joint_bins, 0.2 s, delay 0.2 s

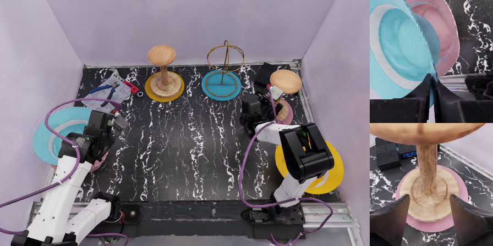R joints 17 99 45 30 61 23, 418 -325 115, 67 -71 -20, -73 -69 0, 64. L joints -13 53 60 -72 -25 27, 178 347 207, 48 31 -82, -43 -73 -53, 1. Camera -156 16 958, 50 2 -86, 0 -100 -2

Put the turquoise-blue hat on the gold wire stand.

128 128 128 128 128 128 132 128 128 138 123 131 126 0
